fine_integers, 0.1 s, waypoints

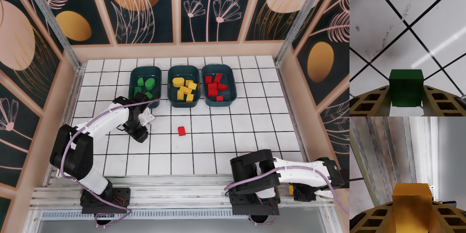R 3 -448 73, 1 -7 -100, -99 13 -1, 29. L 245 177 77, 0 0 -100, -65 -76 0, 31. Camera -162 -2 956, 50 2 -87, -1 -100 -2
346,-44807,7349,20397,-23364,812,2900,24502,17732,7663,-29448,10921,-52,3059

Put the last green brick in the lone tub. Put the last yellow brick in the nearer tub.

465,-44714,8006,20429,-23414,858,0,24687,17445,7889,-29507,10993,-288,0
